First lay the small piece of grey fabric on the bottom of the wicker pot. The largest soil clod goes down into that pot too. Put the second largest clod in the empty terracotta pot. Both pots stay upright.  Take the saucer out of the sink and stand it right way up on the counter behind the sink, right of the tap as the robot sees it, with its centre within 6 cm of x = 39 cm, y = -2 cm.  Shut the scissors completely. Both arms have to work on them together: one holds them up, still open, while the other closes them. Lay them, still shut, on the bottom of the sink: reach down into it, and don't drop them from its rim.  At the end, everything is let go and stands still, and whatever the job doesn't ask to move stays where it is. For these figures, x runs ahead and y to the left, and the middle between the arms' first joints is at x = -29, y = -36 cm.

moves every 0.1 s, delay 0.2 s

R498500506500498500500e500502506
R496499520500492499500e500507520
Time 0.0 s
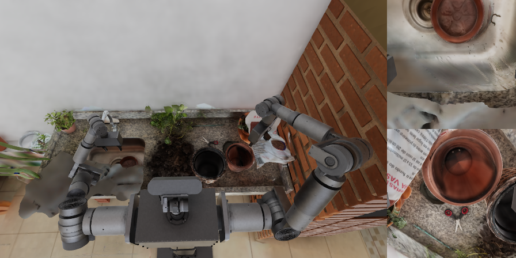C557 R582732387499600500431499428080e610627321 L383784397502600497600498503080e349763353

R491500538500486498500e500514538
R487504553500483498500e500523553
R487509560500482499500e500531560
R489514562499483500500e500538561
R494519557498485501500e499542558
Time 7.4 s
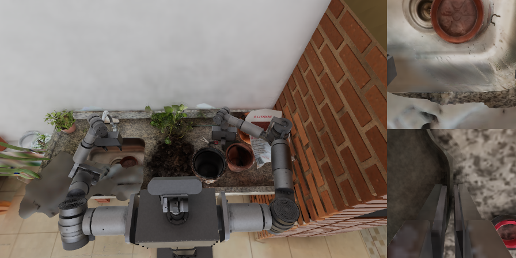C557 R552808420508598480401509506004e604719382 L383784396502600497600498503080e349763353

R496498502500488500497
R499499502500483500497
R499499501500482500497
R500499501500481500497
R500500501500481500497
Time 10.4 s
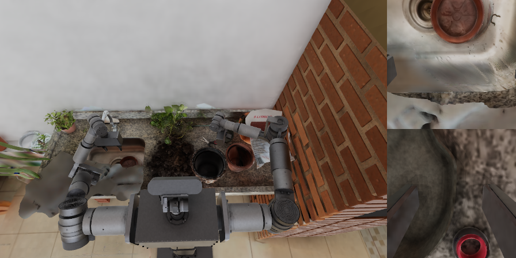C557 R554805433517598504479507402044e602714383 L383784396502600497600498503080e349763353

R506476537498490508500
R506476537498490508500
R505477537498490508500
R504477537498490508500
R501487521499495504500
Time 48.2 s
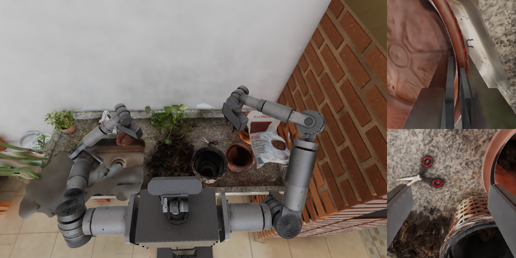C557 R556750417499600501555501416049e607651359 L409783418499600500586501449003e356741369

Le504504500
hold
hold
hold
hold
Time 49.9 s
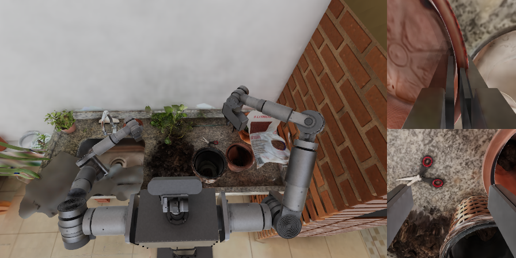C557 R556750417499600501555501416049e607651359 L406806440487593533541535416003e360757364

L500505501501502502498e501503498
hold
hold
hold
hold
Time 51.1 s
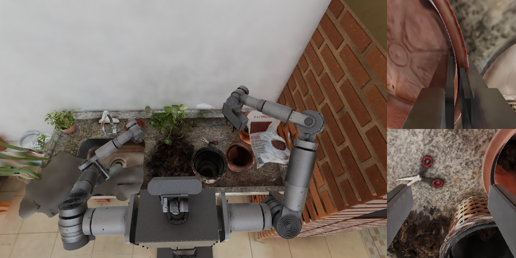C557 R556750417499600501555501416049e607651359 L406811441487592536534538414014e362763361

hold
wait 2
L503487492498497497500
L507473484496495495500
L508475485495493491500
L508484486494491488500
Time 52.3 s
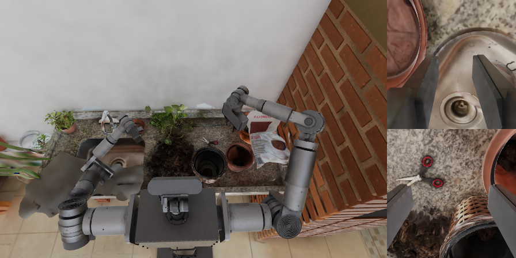C557 R556750417499600501555501416049e607651359 L412799428508598518562509422022e364764360

L508489484492490487500
L507489486492489488500
L508490486492489488500
L509489486492489487500
L509489487492489487500
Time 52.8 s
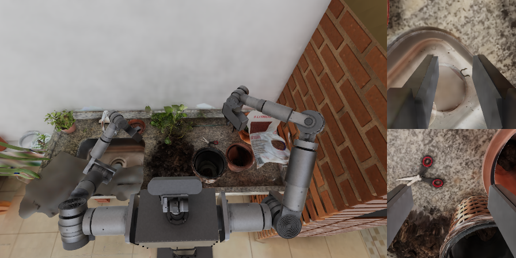C557 R556750417499600501555501416049e607651359 L416794421527596508575484436022e366767358

L511489488492490487500
L511490489492490487500
L511490490492489487500
L512490491492489488500
L518486490492487493540
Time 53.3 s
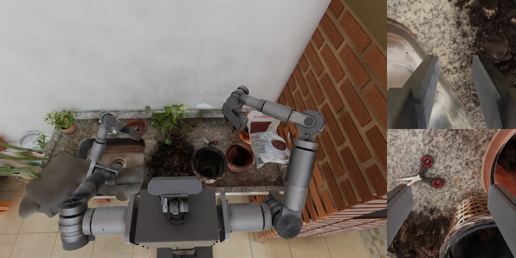C557 R556750417499600501555501416049e607651359 L422788415549587502579457456022e370772356

L524482488491486498540
L529480490491486499531
L531480494491486499511
L525485496493491499500
L518489498496494499500
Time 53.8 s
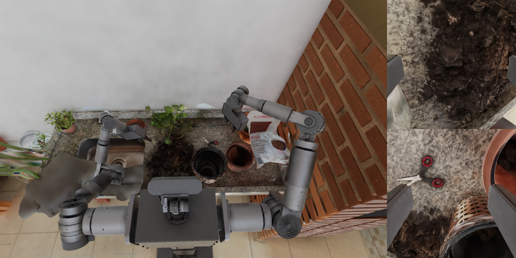C557 R556750417499600501555501416049e607651359 L434780410555584501583446488073e379774356

L514492500497494500500
L512493500497495500500e502494505
L513492499496495500500e499494505
L508495499497496501500
L509494500498496500500
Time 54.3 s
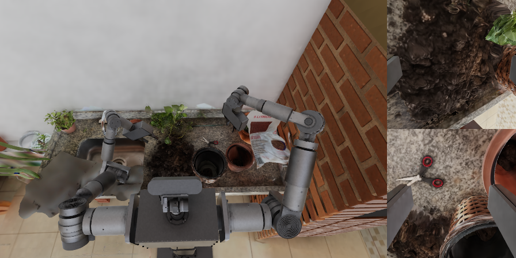C557 R556750417499600501555501416049e607651359 L442775409555584501584445501073e386771359

L512493500497495499500
L513493499497495500500e501494505
L513493499496495500500e499493505
L510493500496495500500
L509494500498496500500
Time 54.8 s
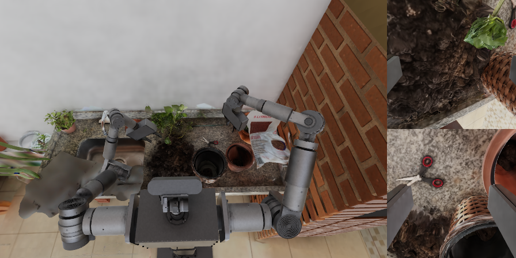C557 R556751417499600501555501416049e607651359 L448772409555583501583445512073e388769361

L510494499498496500500
L512493499497495500500e500494505
L513492499497495500500e498492506
L510494500497495501500
L512493500496495500500
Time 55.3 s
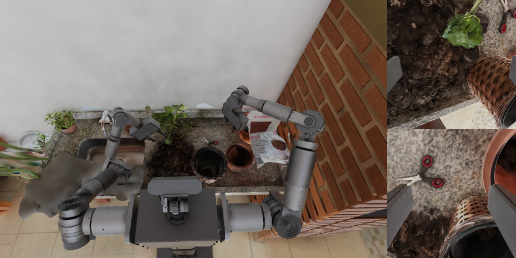C557 R556750417499600501555501416049e607651359 L454768409555583502581446523073e391766363

L511494499497496499500
L510494499498496500500e496493505
L511493499497495500500e494491506
L510493501497494500500
L512493500496494500500
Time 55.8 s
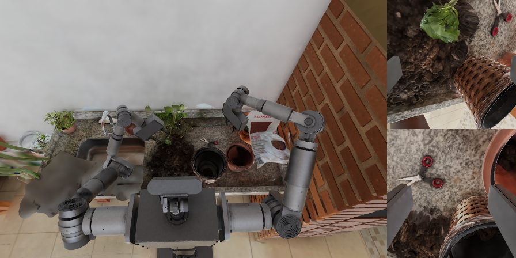C557 R556751417499600501555501416049e607651359 L460765409556583501578447534073e392763366

L513492499496495500500
L510494500498497500500e495491506
L510494499498496500500e491490506
L508494500497495501500
L511493500496495500500
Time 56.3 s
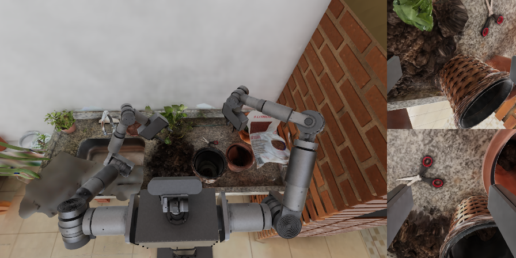C557 R556750417499600501555501416049e607651359 L465762409555583501574450545073e394759368

L513492499496494500500
L513492499497495500500e498489506
L510494500498497500500e491489507
L507496501498496501500
L510494500497494500500
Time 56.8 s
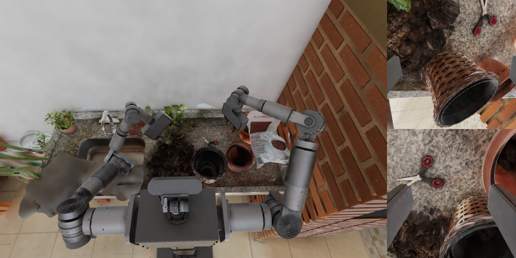C557 R556750417499600501555501416049e607651359 L472758409556583501569453555073e395754370

L512492499496495499500
L513492499496495500500e497487506
L513492499497494500500e494485507
L507495501498496500500
L508495500497496500500
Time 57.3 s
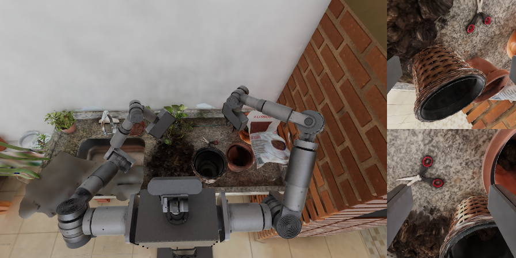C557 R556750417499600501555501416049e607651359 L478754408556583501562457565073e396750373

L511493500497495500500
L512492499497495500500e500487505
L511493499497495500500e497486506
L507495501498496501500
L508495500498497500500
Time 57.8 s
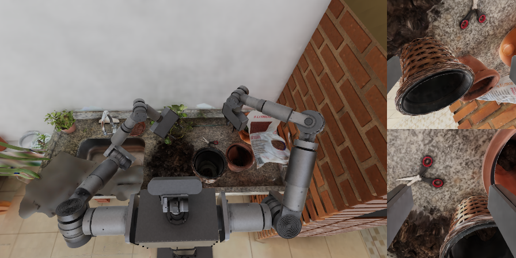C557 R556750417499600501555501416049e607651359 L483751409556583501555461574073e397745375

L507496499498497500500
L507496499498497500500e497491504
L507496500498497500500e495489504
L504497501499497501500
L504497500499498500500
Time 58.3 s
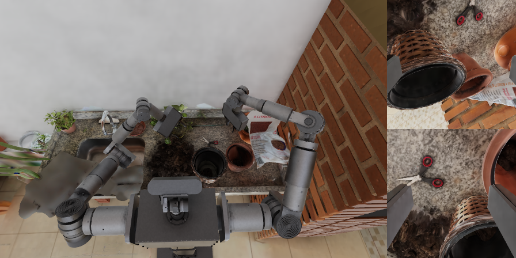C557 R556750417499600501555501416049e607651359 L487749408556583501551464578073e397741376

L505497500499498500500
L505497500499498500500
L504497499499499500500e496493503
L503498500499498500500e494492503
L501498502
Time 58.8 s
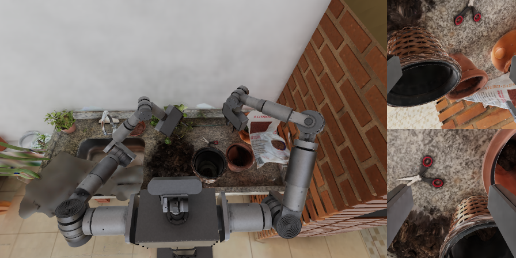C557 R556751417499600501555501416049e607651359 L490747408556583501549466580073e398739377

L502498500499499500500
L503498500
L502499500499499500500
L502499500
L502499500499499500500
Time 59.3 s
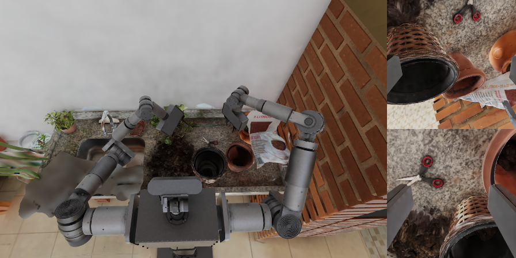C557 R556751417499600501555501416049e607651359 L490747408556583501547467582073e397736377

L502498500e496495502
L502498500500499500500e495495502
L501499500500498500500
L502499500
L502499500
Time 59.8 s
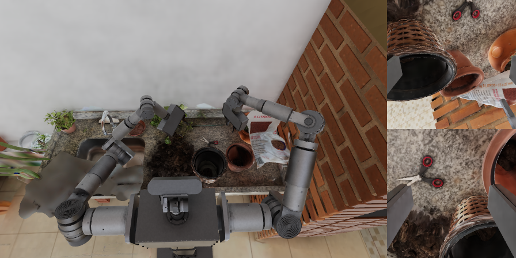C557 R556751417499600501555501416049e607651359 L492746408556583501545469584073e397735378

L502499500499499500500
L502499500
L502499500
hold
hold
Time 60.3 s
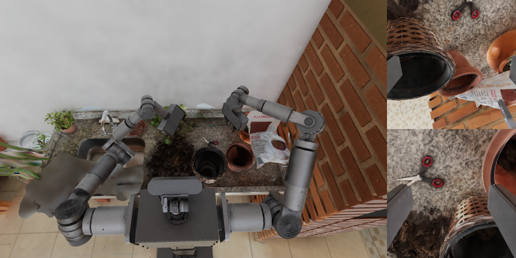C557 R556751417499600501555501416049e605654361 L493746408556583501544469584073e398735378

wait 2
R498512505500502500500e495505506
R492542516499505500500e484520521
R487578524499506499500e472538537
R482603523499507499500e464553543
R480608515498506499500e461560540
R481595506498503499500e465555531
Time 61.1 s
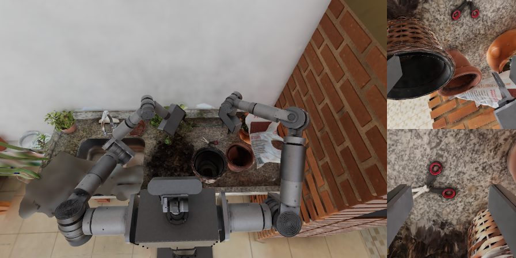C557 R550778426499600501546502411049e598663369 L493746408556583501544469584073e398734378

R486563499e477538518
R494528497e490517507
R499506498
hold
hold
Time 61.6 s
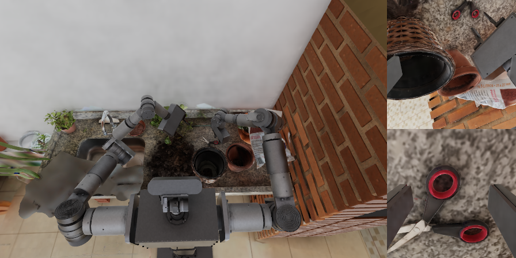C557 R544806428500600499544500410049e587682380 L493746408556583501544469584073e398734378

hold
R499504503
R499508505
R499510504501501500500
R499510503
R500510501
R500510500
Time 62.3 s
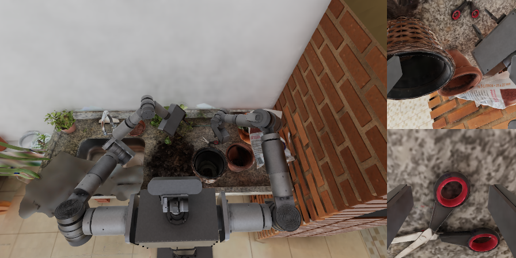C557 R544809430500600501543501410049e586684380 L493746408556583501544469584073e398734378

R500509500
R500507500
R500506499
R500506500
R500504500500500500460
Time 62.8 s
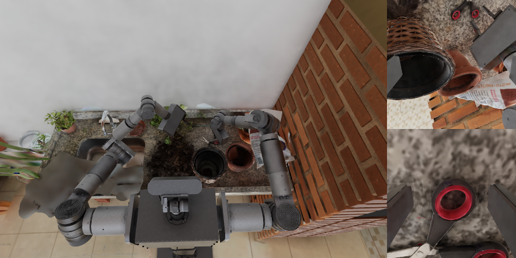C557 R544813430500600501543501410049e585686381 L493746408556583501544469584073e398734378

R500501500500500500460
R500500500500500500468
R500500500500500500468
R500500500500500500468
R498477499
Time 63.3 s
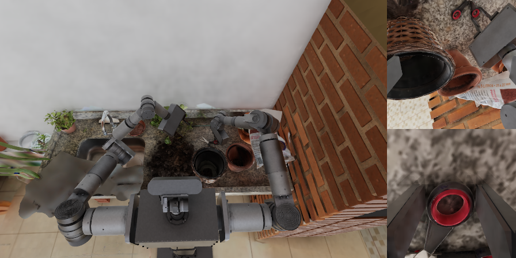C557 R544814430500600501543501410033e585684381 L493746408556583501544469584073e398734378

R496453499
R493442502
R493442501
R492442500501501500490
R491443500
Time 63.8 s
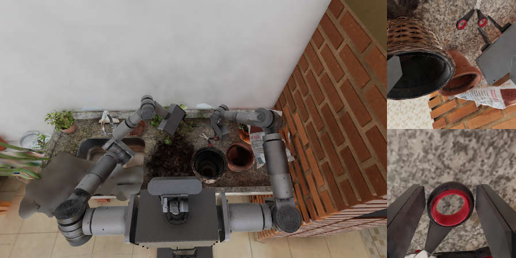C557 R542793429500600500543500410033e586675377 L493746408556583501544469584073e398734378

R486445493502501500490e499471484
R483448488502501499490e496471482
R478453481505500494490
R473457477509500489490
R470462470510499488490
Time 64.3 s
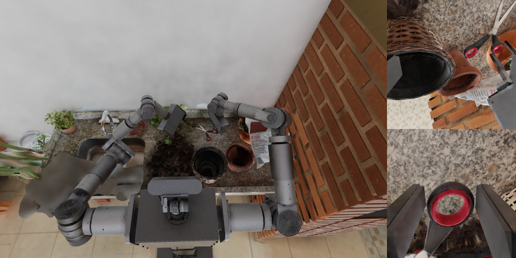C557 R535766424503600504540502408033e582659367 L493746408556583501544469584073e398734378

R468466468509500489490
R468467467509500489490e464480472
R468468467509499488490e466486474
R480483480505499494490
R492495495
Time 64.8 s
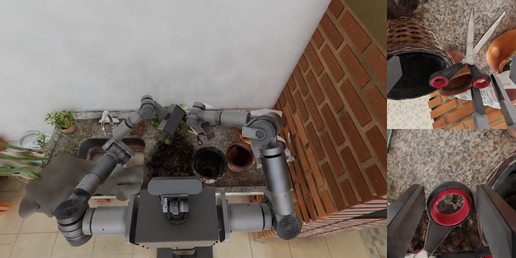C557 R520749406524595519539509408033e565645353 L493746408556583501544469584073e398734378

hold
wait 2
R496493501501501501490
R493486502502503503490
R491485502502502502490e508502505
R492486501e507505509
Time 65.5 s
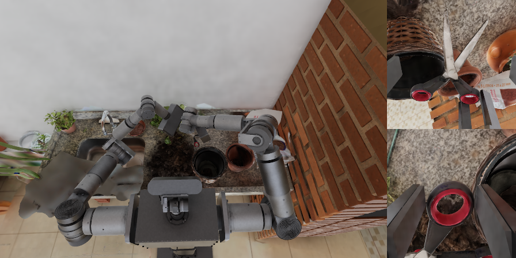C557 R516744405524594523539512409033e561644349 L493746408556583501544469584073e398734378

R490490499
R491489500
R495494500
R498499499e504503505
R499500499e505503506
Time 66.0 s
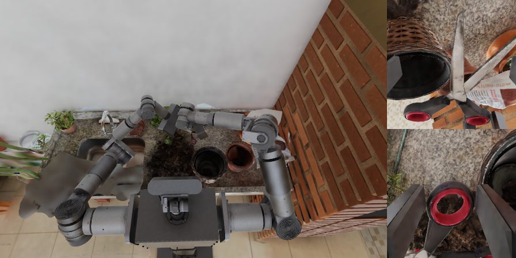C557 R513739405524594523538513408033e562644351 L493746408556583501544469584073e398734378

hold
hold
hold
hold
L500500500500500500460
L500500500500500500460
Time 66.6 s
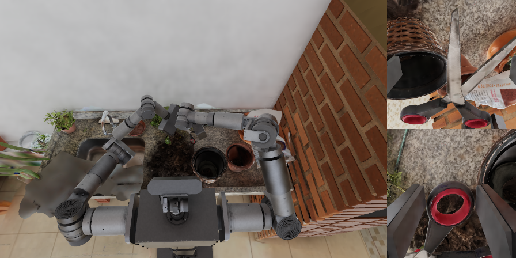C557 R513739405524594523538513409033e563645351 L493746408556583501544469584073e398734378

L500500500500500500460
L500500500500500500462
L500500500500500500478
L500500500500500500490
L500500500500500500490
